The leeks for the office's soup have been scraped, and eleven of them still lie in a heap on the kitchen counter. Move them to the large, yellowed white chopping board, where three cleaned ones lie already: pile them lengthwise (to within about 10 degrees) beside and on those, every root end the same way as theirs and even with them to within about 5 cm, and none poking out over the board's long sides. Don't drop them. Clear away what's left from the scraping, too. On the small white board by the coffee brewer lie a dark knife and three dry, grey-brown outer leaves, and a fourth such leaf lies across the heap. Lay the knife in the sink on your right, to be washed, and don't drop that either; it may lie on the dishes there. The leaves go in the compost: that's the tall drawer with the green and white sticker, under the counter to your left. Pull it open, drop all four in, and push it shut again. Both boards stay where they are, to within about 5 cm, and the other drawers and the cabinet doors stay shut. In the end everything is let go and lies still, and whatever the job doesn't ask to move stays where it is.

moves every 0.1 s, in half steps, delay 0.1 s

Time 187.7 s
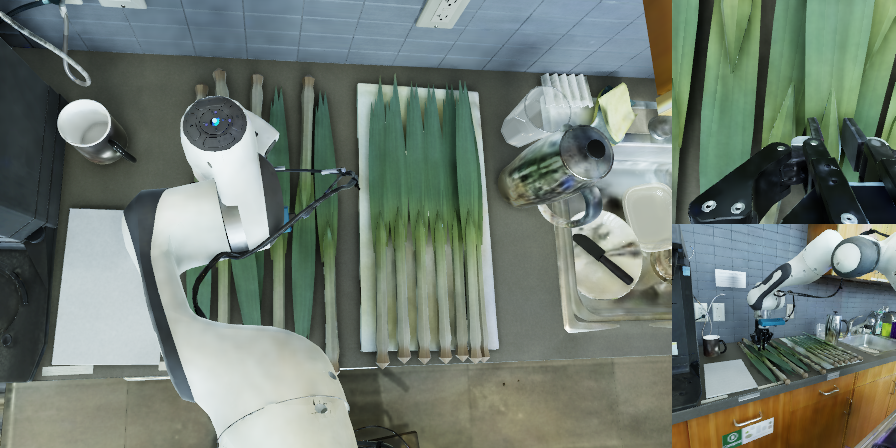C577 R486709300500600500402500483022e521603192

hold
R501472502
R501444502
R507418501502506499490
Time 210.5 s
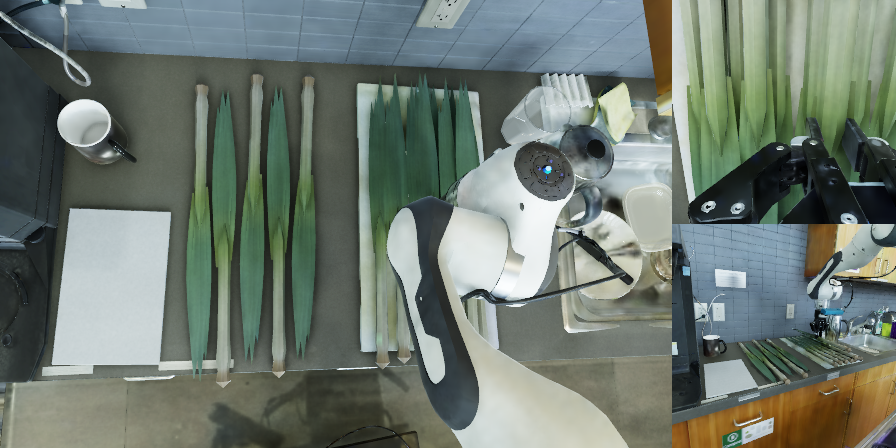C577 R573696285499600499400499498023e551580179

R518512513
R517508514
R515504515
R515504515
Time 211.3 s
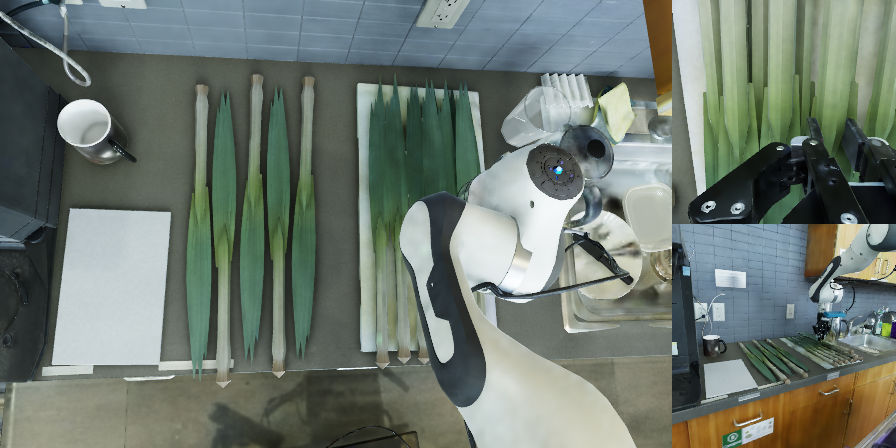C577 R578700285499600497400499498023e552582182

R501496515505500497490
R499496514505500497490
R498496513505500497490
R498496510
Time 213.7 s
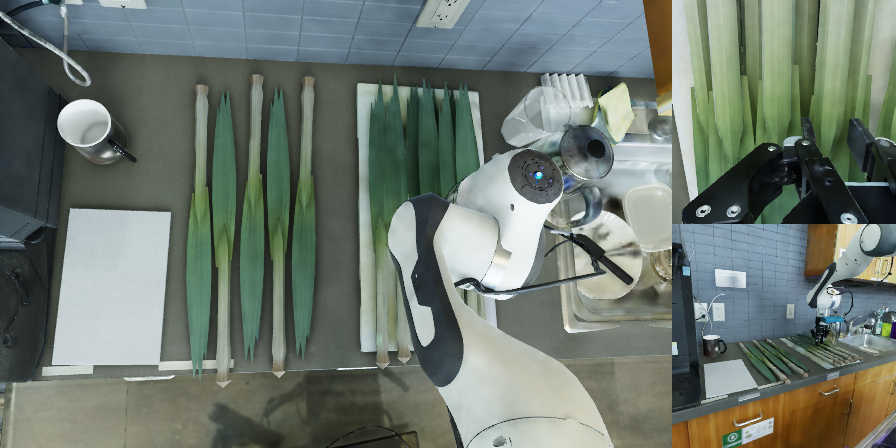C577 R577706288501600500400501499031e550585186

R501500493
R501500493
R501500493
R501500493
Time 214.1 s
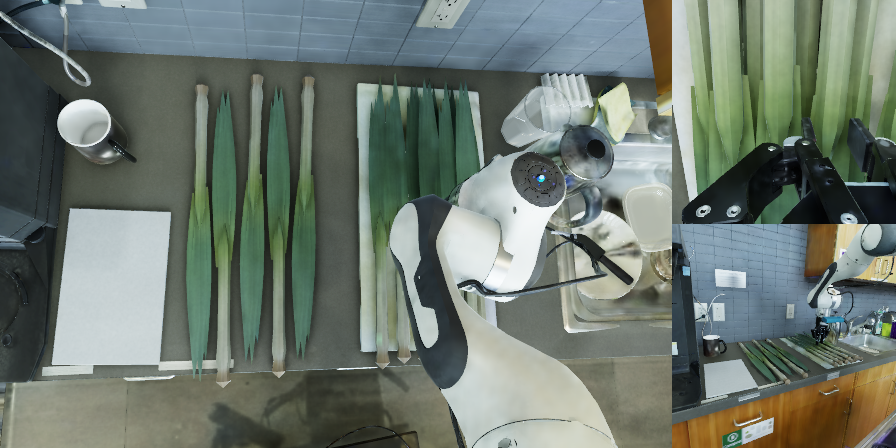C577 R577706288500600501400500498031e551585185

R501500493
R500500496
R501480497
R500458500
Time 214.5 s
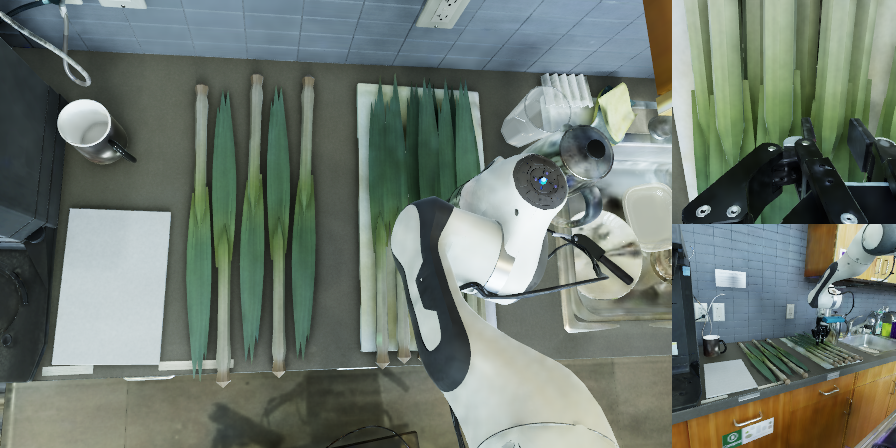C577 R577706287499600501400499498031e551584184

R500436500
R499420498
R473436505
R447460515495502496500
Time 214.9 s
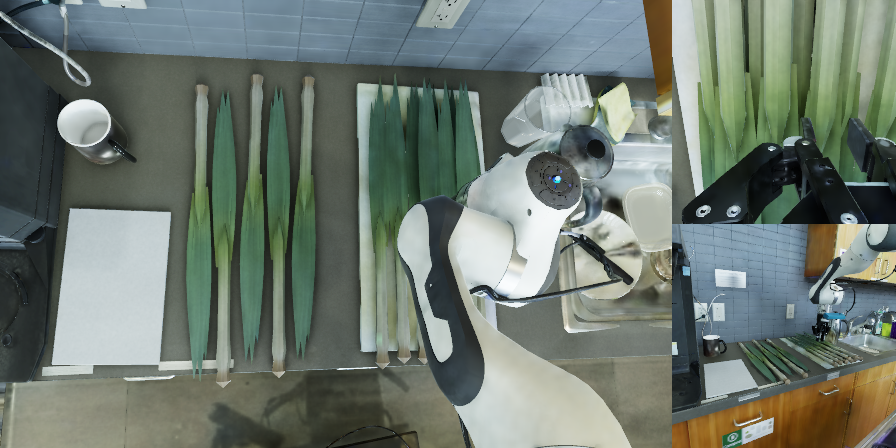C577 R577698287498600502400498497031e552582182

R426482524494504494500
R411496529494504494500
R407500534494504492500
R413502537494504492500
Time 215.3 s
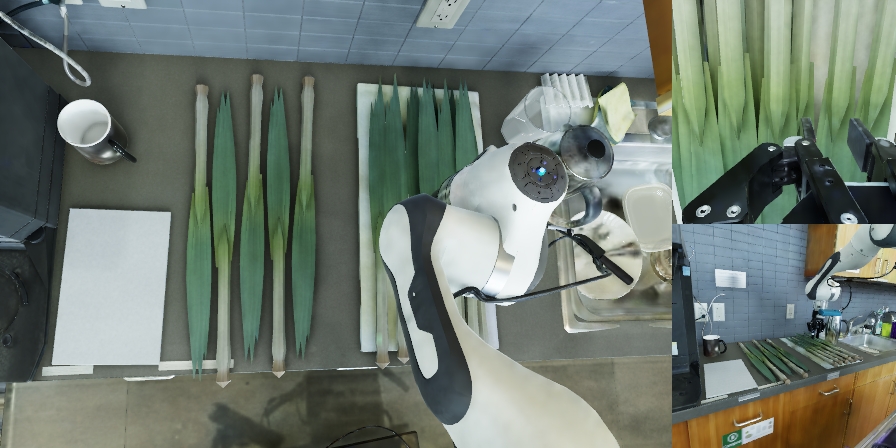C577 R564696289496600503400496498031e550581180

R418504542494504492500
R417506544495504491500
R422508544495504491500
R417514544495504491507
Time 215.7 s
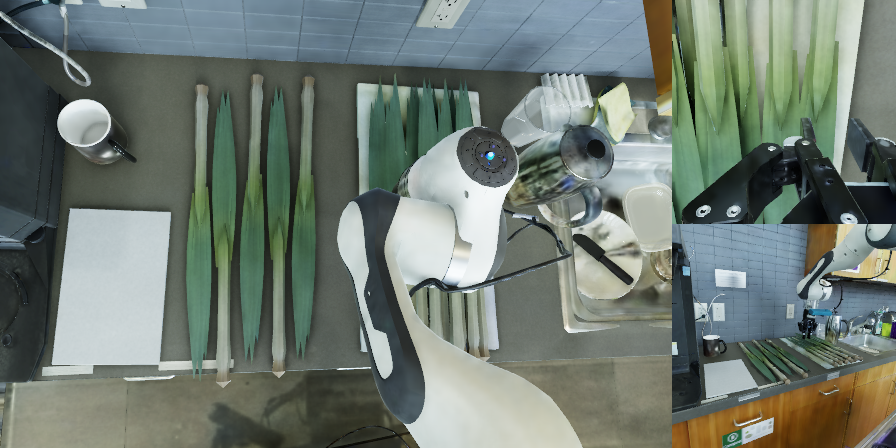C577 R551696293497600502400497498031e546583182

R414518544494504492507
R416520543494504494500
R413526545494506494500
R413530545494506494500
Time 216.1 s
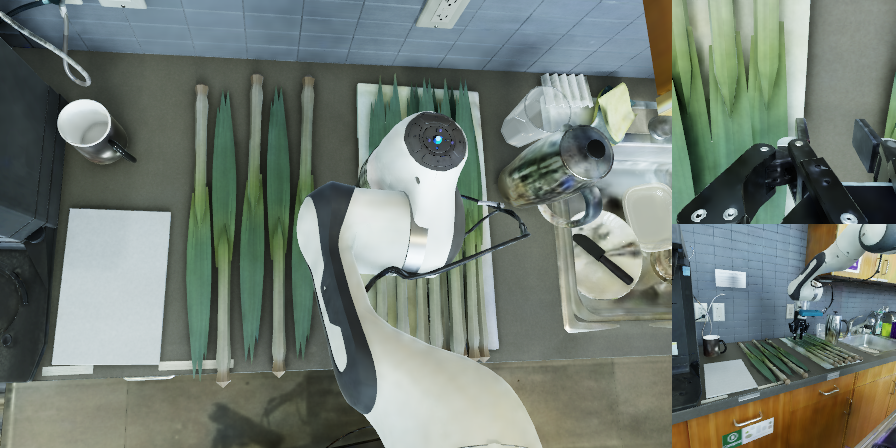C577 R539698296498600502400498498038e541586185

R416532543495506496500
R436526537495504496500e472542540
R445526534495504496506
R453522530495504496506
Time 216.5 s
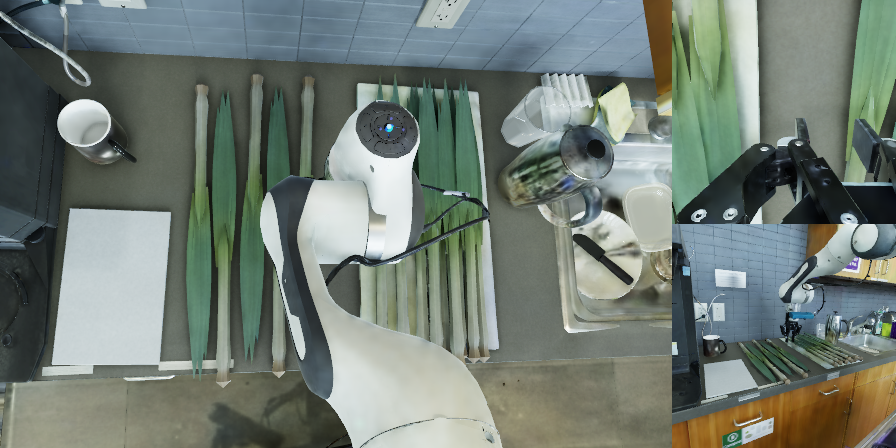C577 R528702300498600502400498499040e538590188

R461520528497504495500
R464520526497504495500
R469518523497504495500
R471518522497504495500
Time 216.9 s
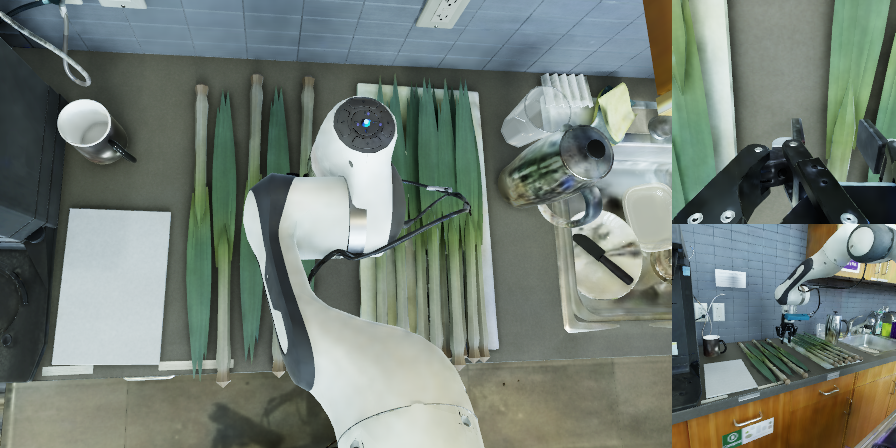C577 R524704301498600502400498499044e536592190

R473516521497504495500
R473516521497504495500
R472516520497504495500
R474516519495504496500
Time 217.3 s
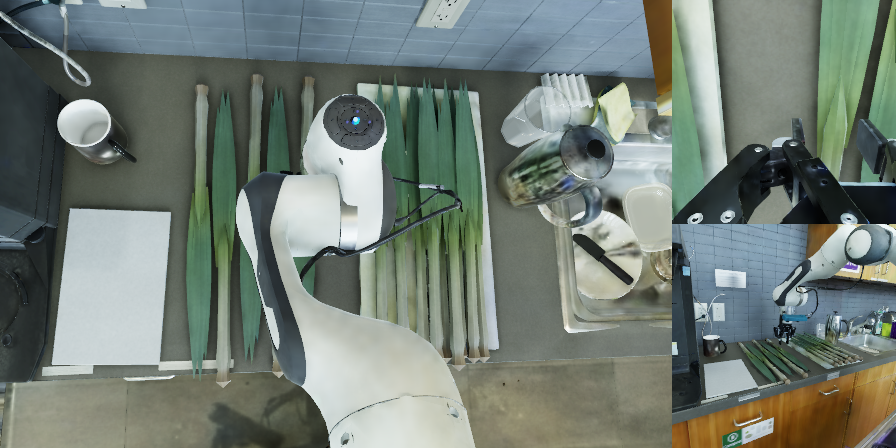C577 R521705302498600502400498499044e535593191

R477514517495504496500
R481510515495504496500
R484508513495504496500
R486508512495504496500
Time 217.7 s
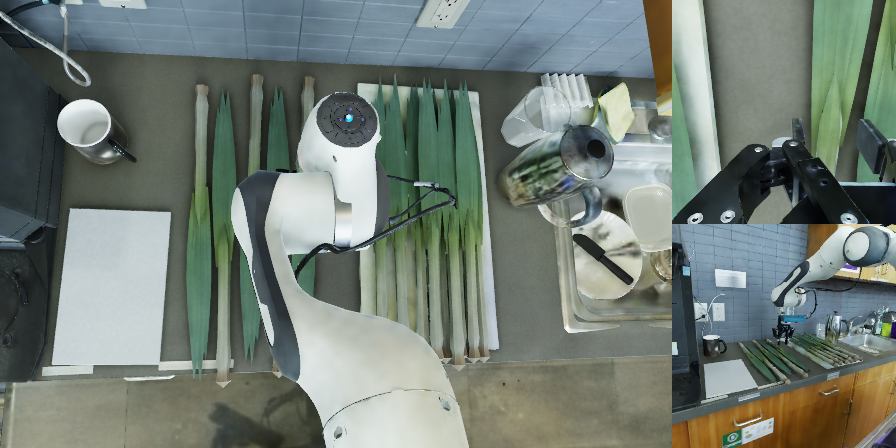C577 R520706303498600502400498500044e535594192

R485508510495504496500
R487508509495502496500
R488506511
R491502512
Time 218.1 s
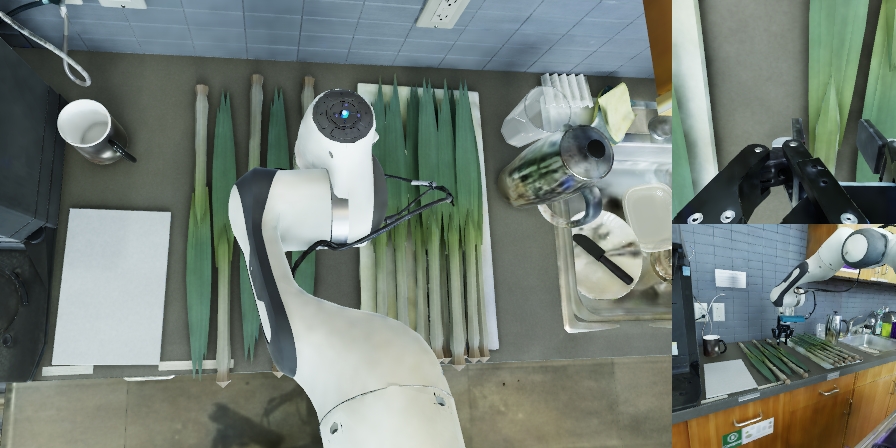C577 R519707303499600500400499501044e534596193

R497498511
R501496506
R506494503
R506496499
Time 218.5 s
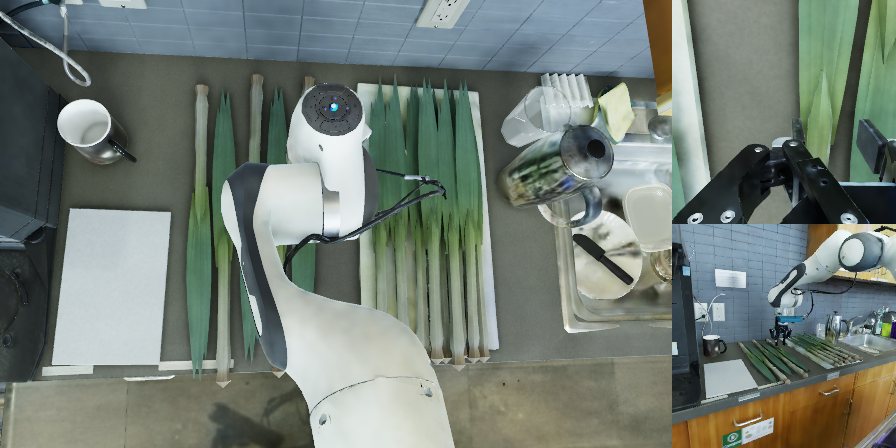C577 R518707305499600500400499501044e533597194

R505496497
R503498496
R500500496
R500500496
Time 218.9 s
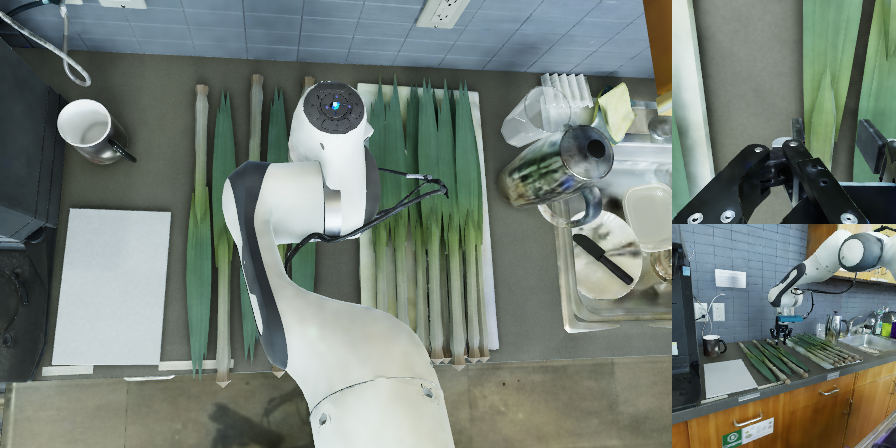C577 R518707305500600500400500501044e533598194

R500500496
R503500496
R503500496
R503500496
R503500496
R503500496
R503512496
R505522497500502500500
R504528500
R504530503
R500524509
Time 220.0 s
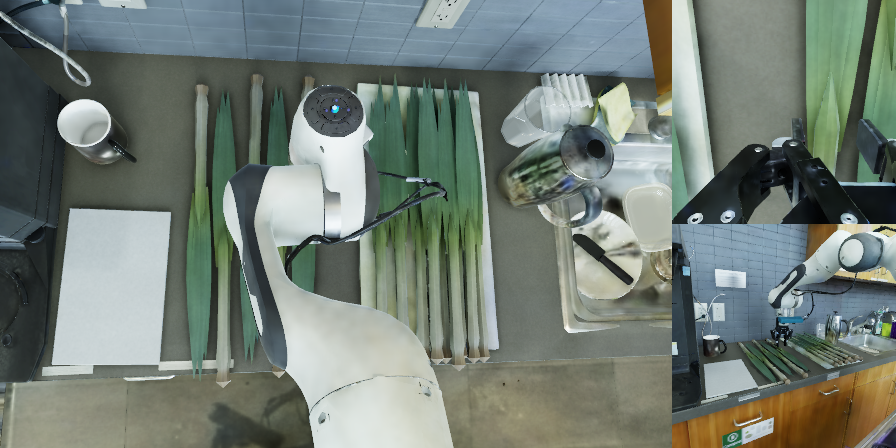C577 R519709303500600498400500501044e533598194

R499524512
R499524514505502502500
R497524515505502502500
R496526514505502502500
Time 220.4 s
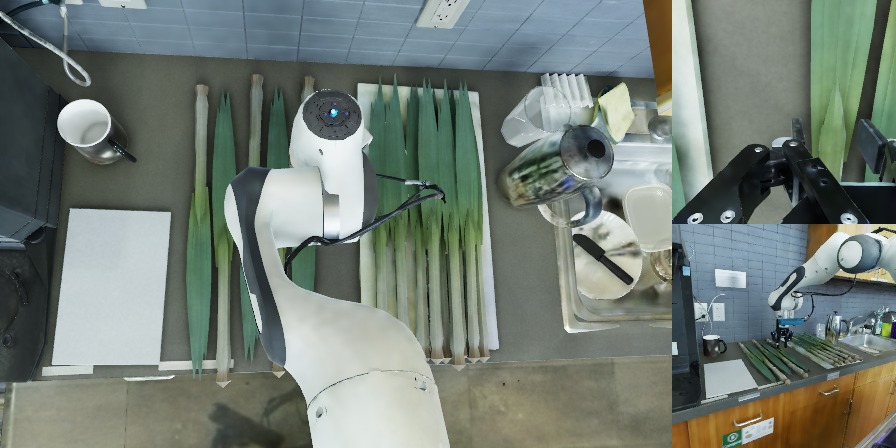C577 R520711303501600497400501501044e532599195

R494524514506502503500
R494518514506502503500
R493514513506500503500
R491510514505500504500
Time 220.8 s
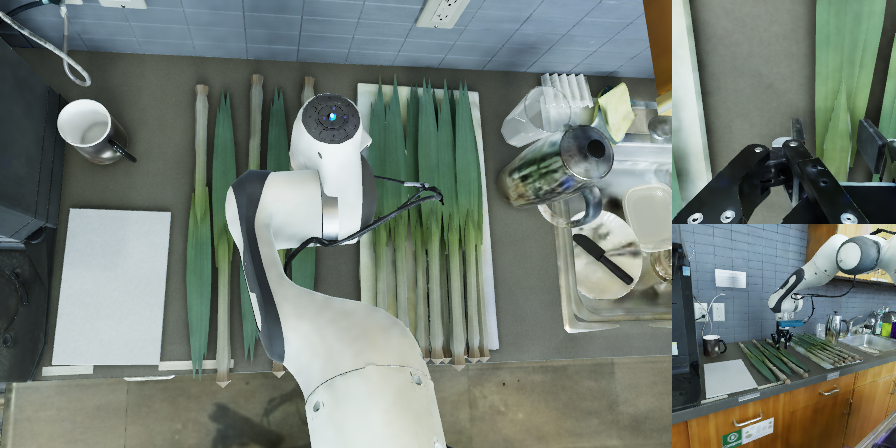C577 R520714303502600498400502501044e532599196

R491508512505500504500
R491508512505500504500
R491508512505500504500
R491508509
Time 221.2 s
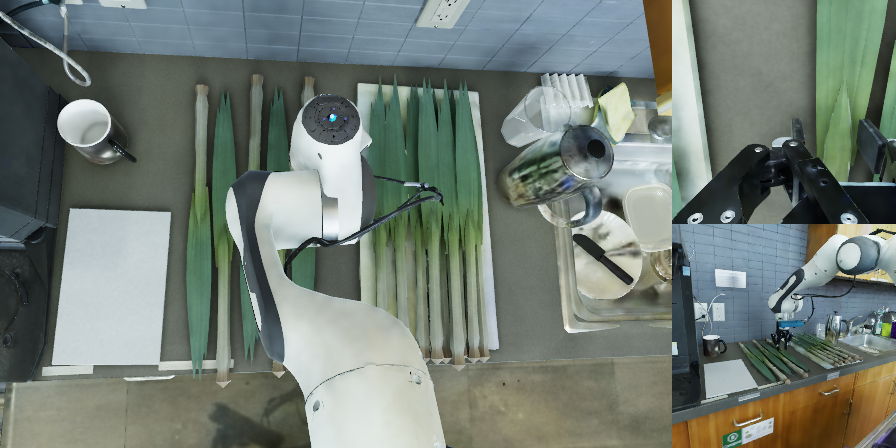C577 R520714304501600499400501501044e532600196

R492506506
R495504503
hold
hold
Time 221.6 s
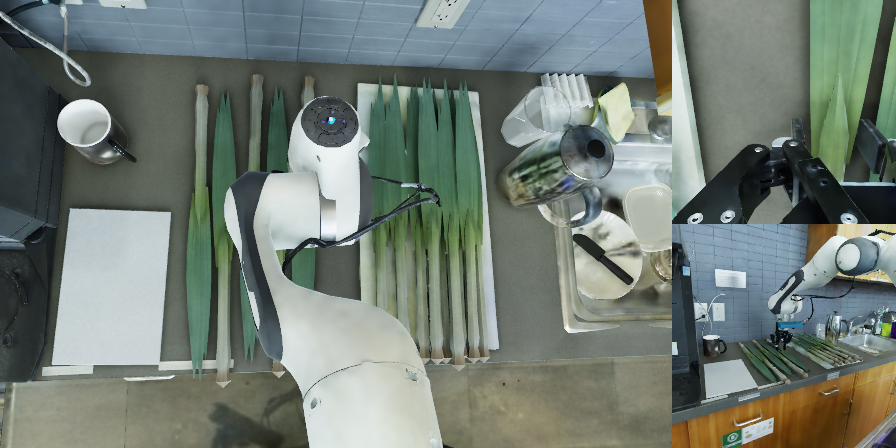C577 R519715304500600500400500502044e532600196

hold
hold
hold
hold
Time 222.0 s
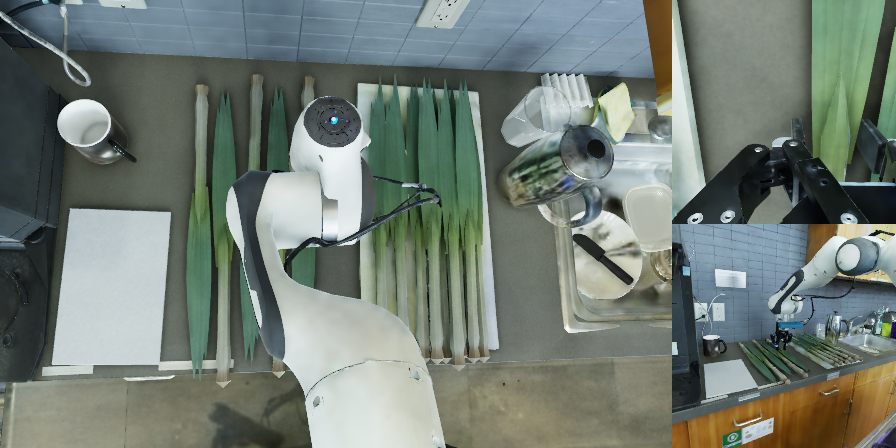C577 R519715305500600500400500501044e532600196

hold
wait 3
R500496500500500500460
R500496500500500500460
R500496500500500500460
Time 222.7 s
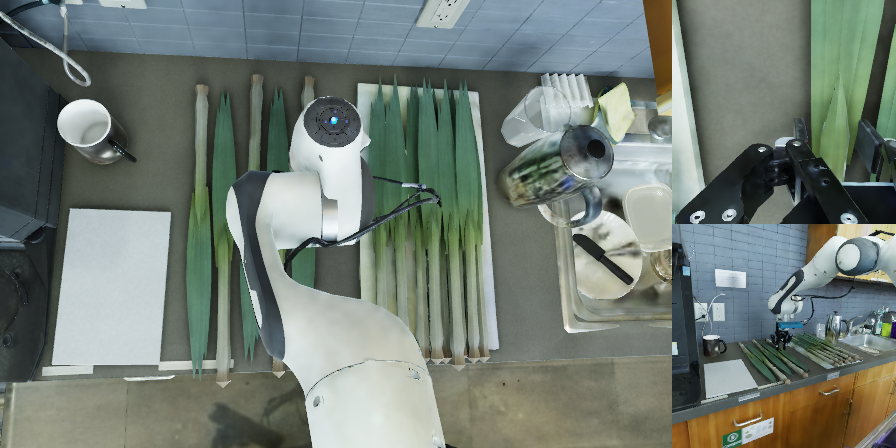C577 R519715305500600500400500501031e532600196

R500496500500500500469
R504500500499502498477
R504500500499500498477
R504500500499500498477
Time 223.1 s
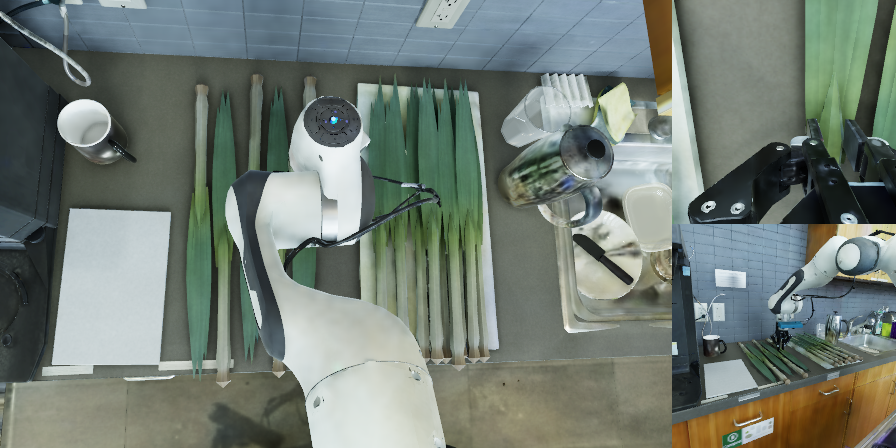C577 R519714305499600500400499501023e533599196

R503500501
R502500499
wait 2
R502472499
R502444499
R504404498499504498490
R505372497499506498490
R511382492499518498490
R516406487499530498490
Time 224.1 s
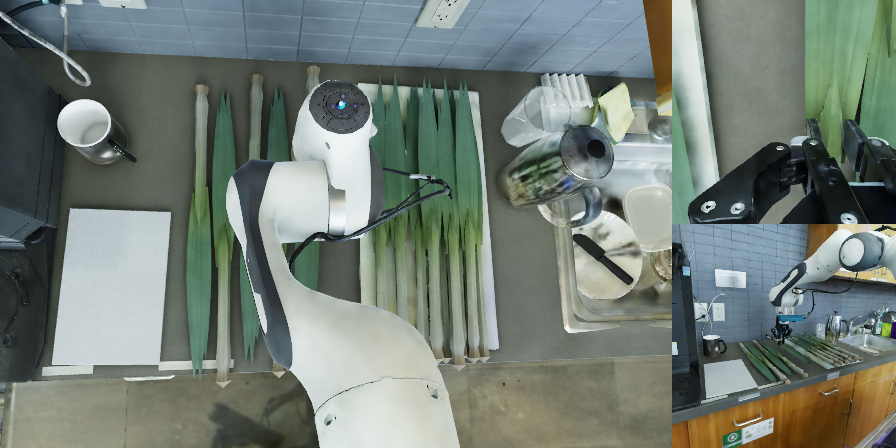C577 R520701306499600500400499504023e534596193

R520446482498542496490
R524478481498550496490
R526496477498554496490
R526500472498556496490
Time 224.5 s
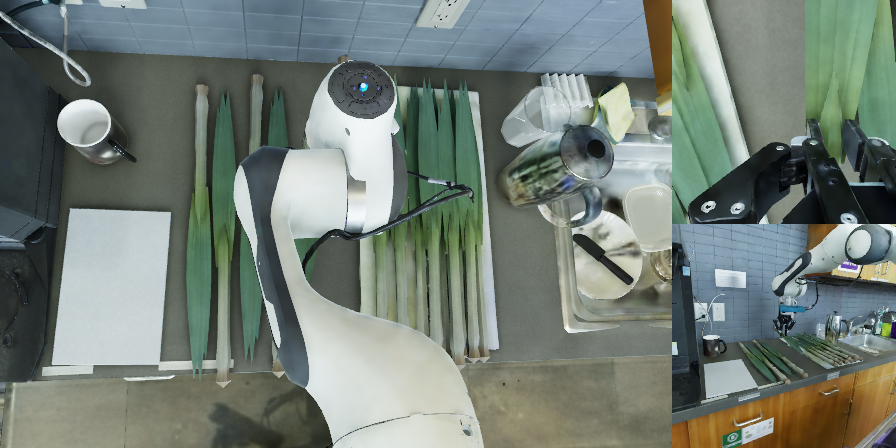C577 R524694305499600501403499526023e535592190

R525498471499558498490
R522494470500558500490
R521490471501558502490
R519490472502560504490
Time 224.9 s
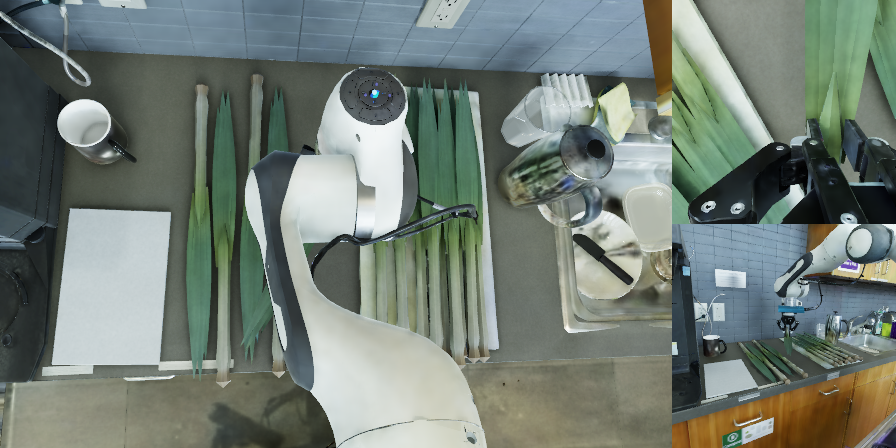C577 R529694302502600499414502551023e535591189

R518490474504560503490
R518492474504560503490
R516494475504558503490
R516494475504558503490
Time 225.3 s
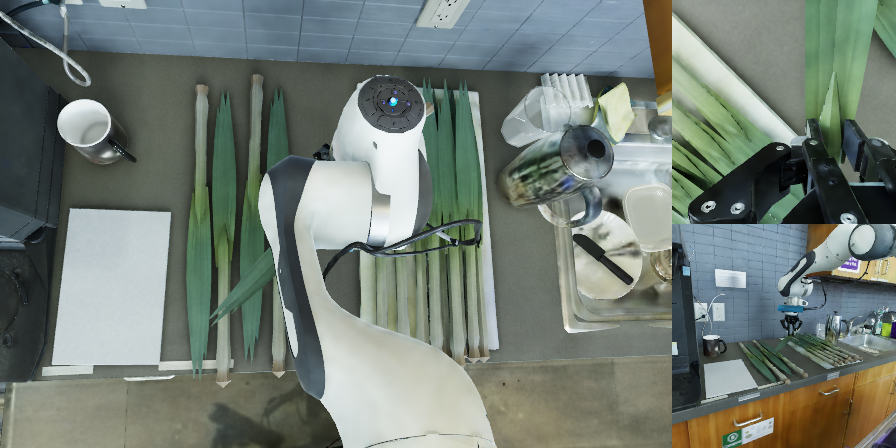C577 R533693299502600498433502574023e536589187

R516494475505560504490
R516494475505560504490
R518494474505560504490
R516494475505560504490
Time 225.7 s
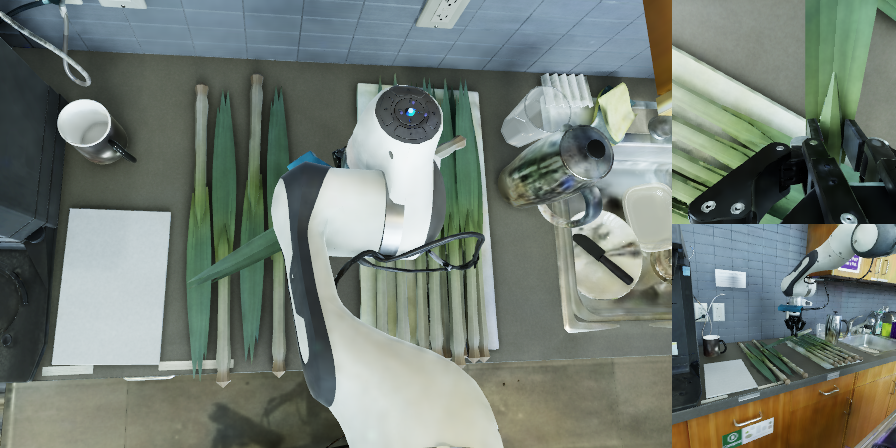C577 R538693297502600498457502590023e536587185

R516494475504558503490
R515494478504558503490e515476474
R515494478506560503490e516478475
R518494479506560503490
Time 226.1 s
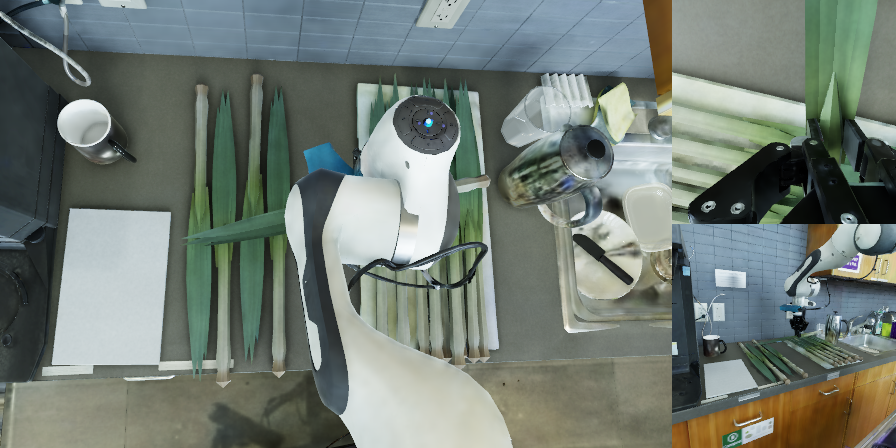C577 R541693294501600498484502599023e537586183

R523494479505558502490
R524494478504558503490
R523494479505558502490
R519494481505558502490
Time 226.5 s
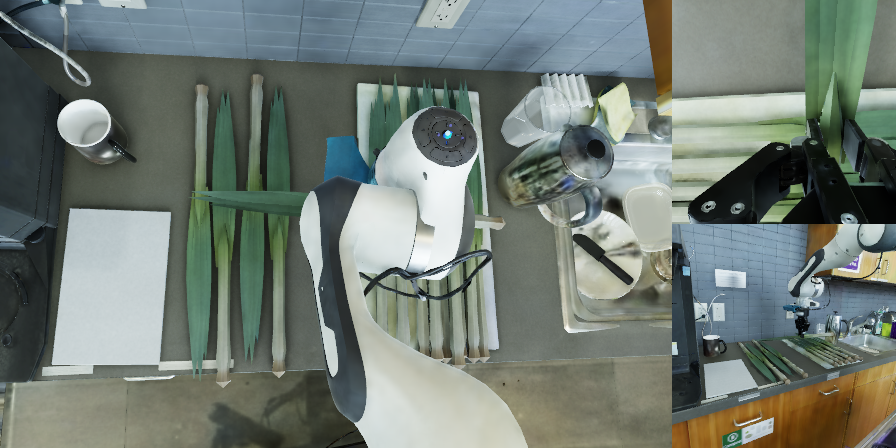C577 R547693291501600498513502599023e538584181

R516494480505558502490
R516494483504560503490
R517494484504560503490
R516496487506560503490
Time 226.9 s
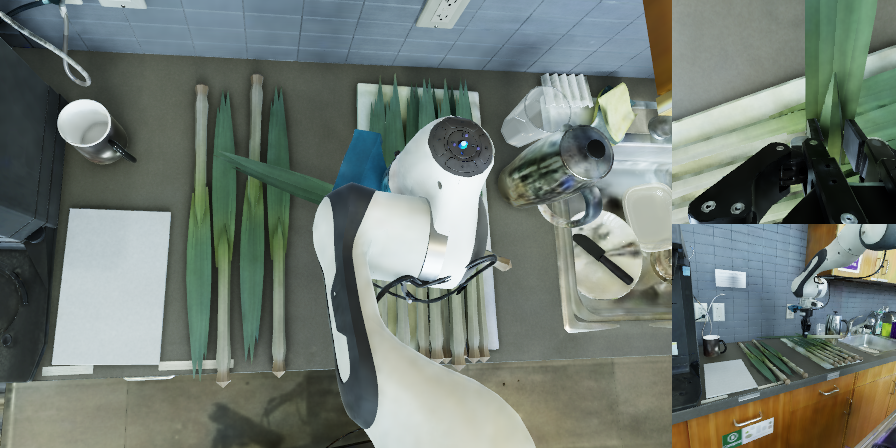C577 R551693289502600498541501591023e539583180

R516496487506560503490
R514496488506558503490
R514496488506558503490
R513496491506558503490
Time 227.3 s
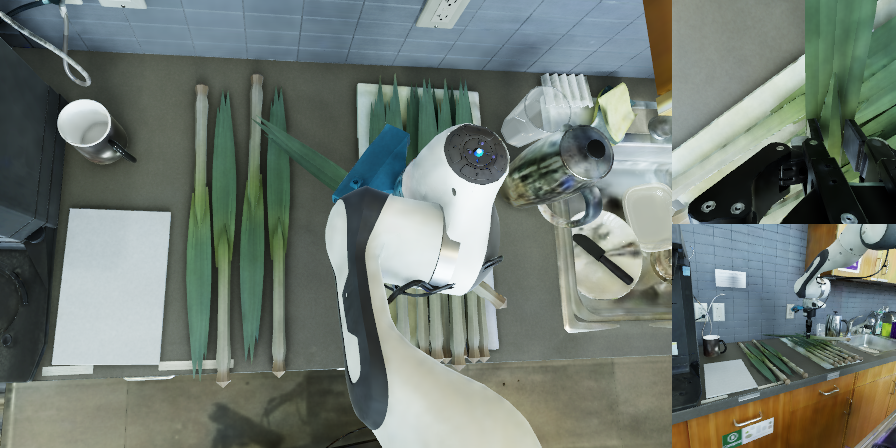C577 R556693287502600497565500576023e539583179

R514496492506560503490
R513496495506560503490
R515496499506560503490
R516496500506560503490
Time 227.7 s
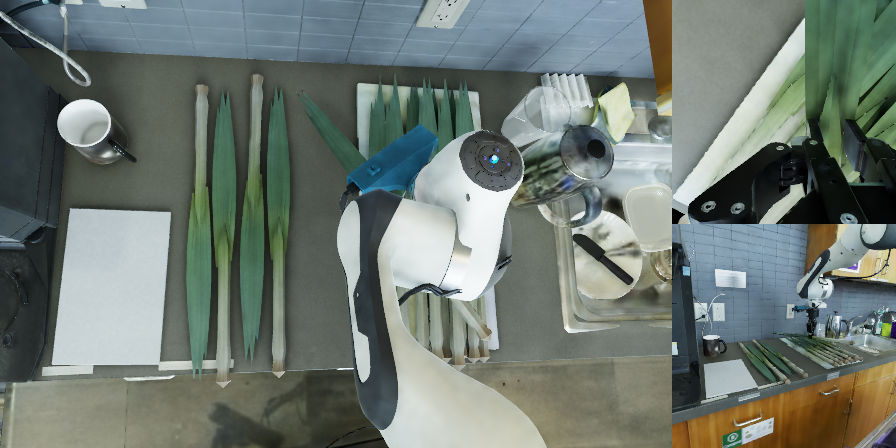C577 R559694286502600497584500554023e539582178

R518498504506560503490
R519500506505560502490
R518504508505558502490
R519506510504558500490
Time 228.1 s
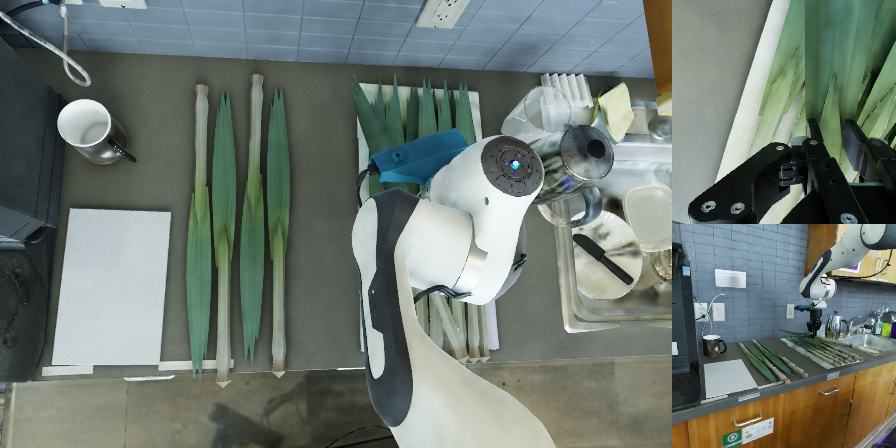C577 R563693285500600498596500528023e539582179

R515514510504546500490
R510518510504532500490
R506520511504522500490
R506520511506516499490e467518511
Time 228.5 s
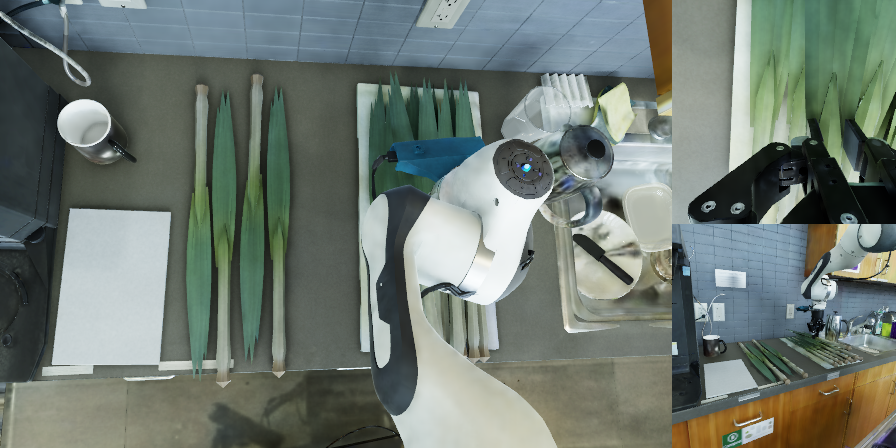C577 R566696285500600497599501510023e537584180

R507518512506514499490e463520511
R508516514505514497490
R508516514505510497490
R505510513505508497490
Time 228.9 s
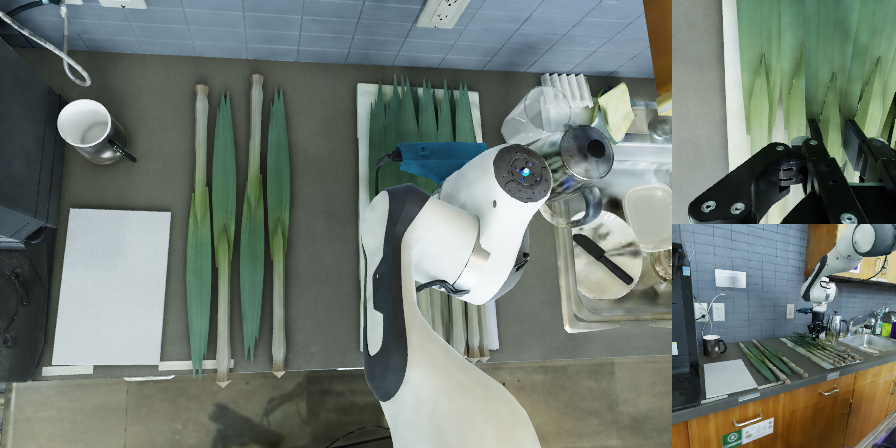C577 R567699285499600497600501504023e534585181

R503504514506506499490e480512504
R500498516506504499490
R500496516506502499490
R497494515506500499490
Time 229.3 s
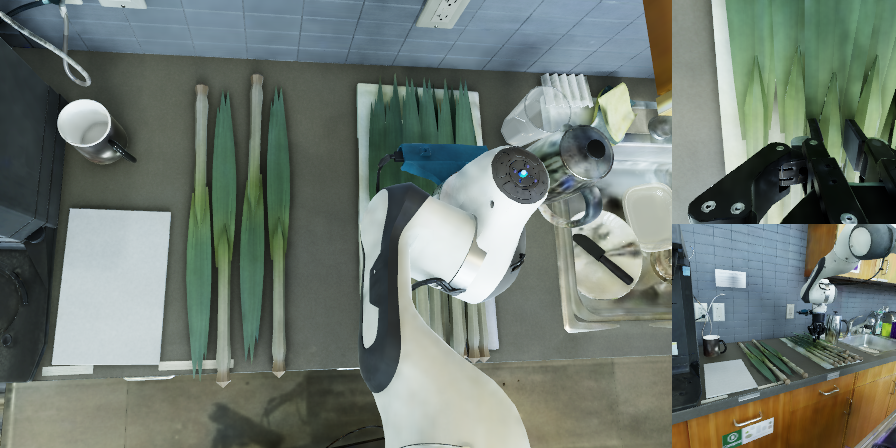C577 R568700285500600497600500502023e533587182

R497494515506500499490
R499494514
R500496509
R501500506
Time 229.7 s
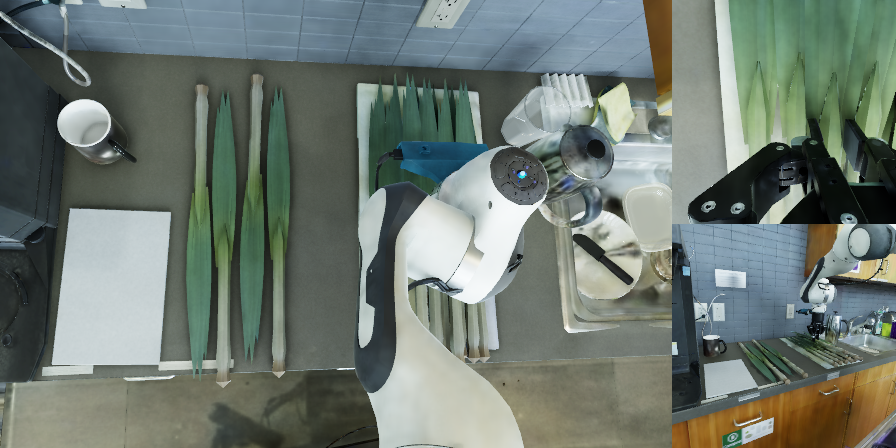C577 R567699286500600499600500502023e532587182

hold
hold
hold
hold
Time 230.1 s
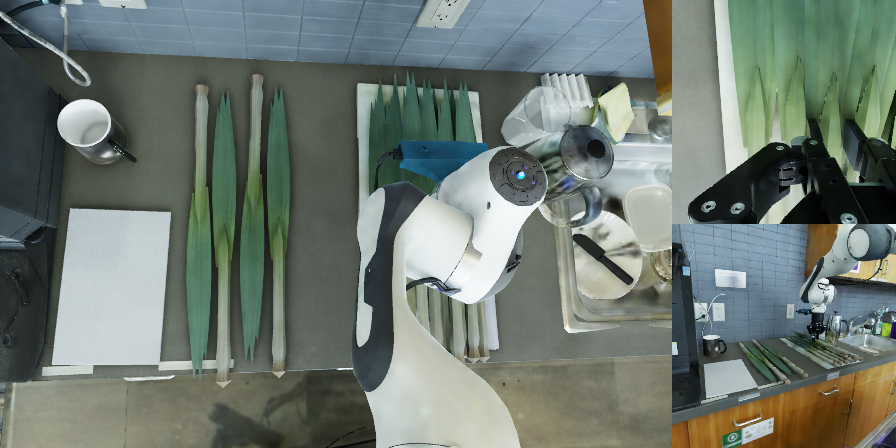C577 R567700287500600500600500502023e531588182

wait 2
R498514501
R498528501
R498538501
R499546498
R499538498e483520516
R500526496e488514511
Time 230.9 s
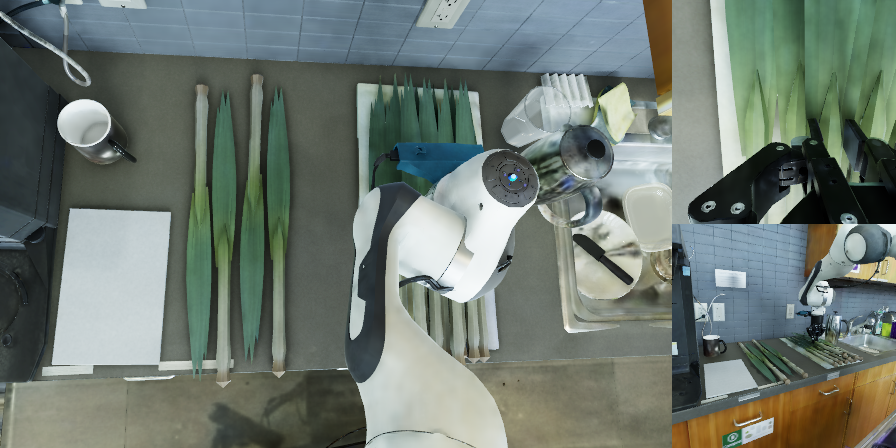C577 R567704287501600500600499502023e529589184

R501514497501500502514
R501504497500500500509
R501500497500500500509
hold
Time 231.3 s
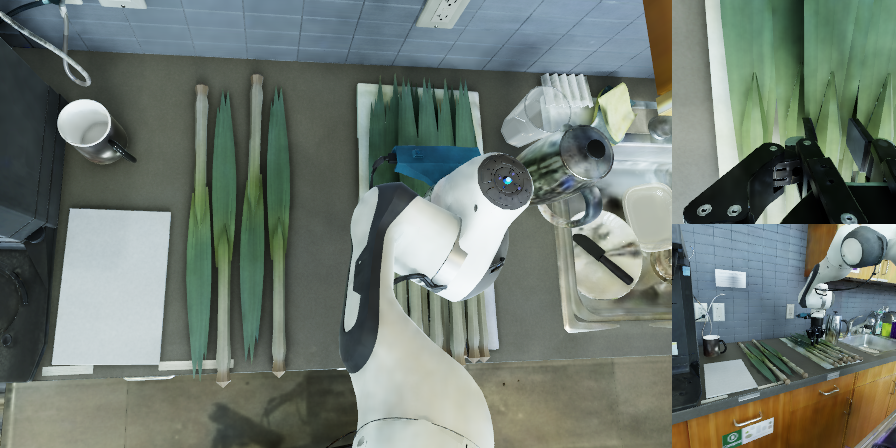C577 R567706287501600500600499502032e528591185

R498502496
R497502495
R497502495
R498502496
R500502496
R500502496
R500502496
R500480496
R498458496
R498436496
R494422494
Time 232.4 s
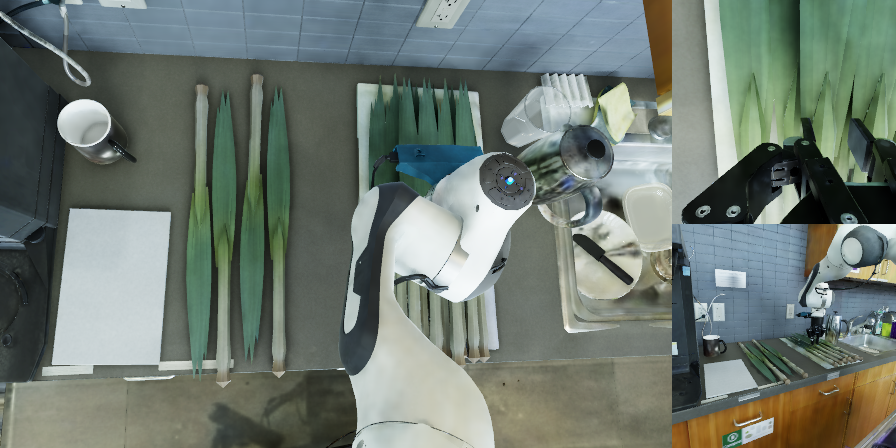C577 R568703287501600501600499502032e528590184

R483438493496484502500e502480474
R471458493496470502500e502484478
R465480494496456502500
R462492493496448500500
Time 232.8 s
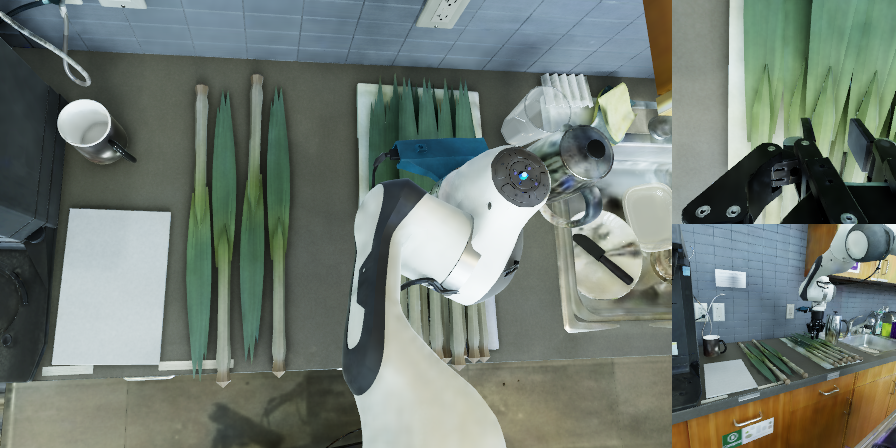C577 R565696287500600502599500514032e528588181

R464496492495446498500
R461496491496444500500
R460492492496444502500
R460490494498444501500
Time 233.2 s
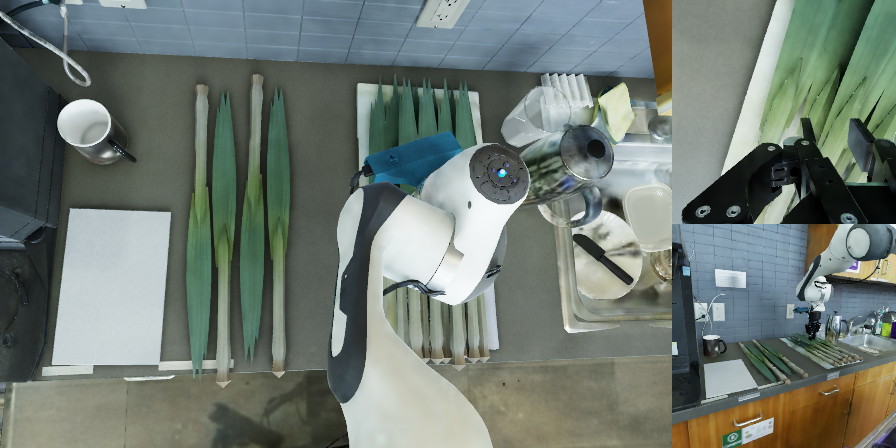C577 R560697287501600500591499541032e527587179

R461488496498444501500
R460488497501444502500
R460488497501444502500
R461490498501442502500
